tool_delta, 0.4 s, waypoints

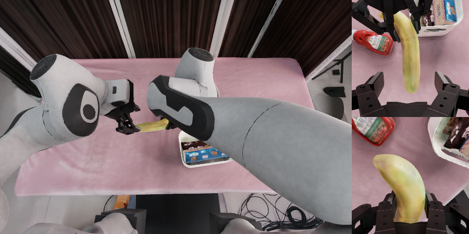R -47 677 271, -32 93 -19, 50 -1 -86, 35. L -145 602 252, 38 93 3, 10 0 -100, 68. Camera 874, -1 92 39, 100 1 0

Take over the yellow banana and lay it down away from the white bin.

R500500500500500500465 L500503578500500500501
